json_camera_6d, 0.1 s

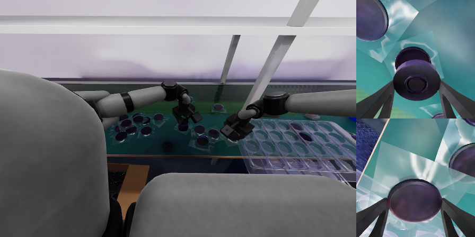R 275 80 566, 0 70 71, -56 -59 58, 62. L 29 10 628, -1 70 71, -78 44 -44, 54. Base. Camera 527, 0 -70 -71
{"right": {"position": [0.275, 0.080, 0.566], "rotation": [-0.829, 0.400, -0.390, -0.559, -0.590, 0.583], "gripper": 0.062}, "left": {"position": [0.029, 0.010, 0.628], "rotation": [0.620, 0.561, -0.549, -0.785, 0.436, -0.441], "gripper": 0.054}, "base": [0.000, 0.000, 0.000]}

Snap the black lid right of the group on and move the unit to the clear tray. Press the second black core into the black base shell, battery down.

{"right": {"position": [0.275, 0.078, 0.566], "rotation": [-0.829, 0.401, -0.389, -0.559, -0.591, 0.582], "gripper": 0.055}, "left": {"position": [0.031, 0.020, 0.642], "rotation": [0.631, 0.559, -0.538, -0.776, 0.444, -0.448], "gripper": 0.043}, "base": [0.000, 0.000, 0.001]}
